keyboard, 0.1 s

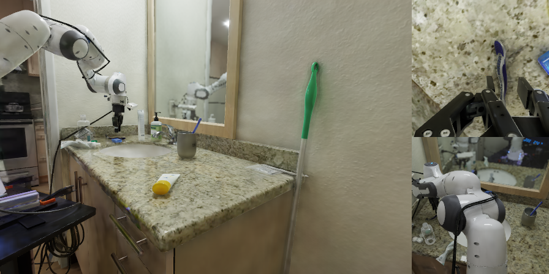R -549 166 1291, -8 100 6, 9 6 -99, 35. Camera 228, 0 15 99, 100 -3 0

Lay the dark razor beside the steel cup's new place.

> x1
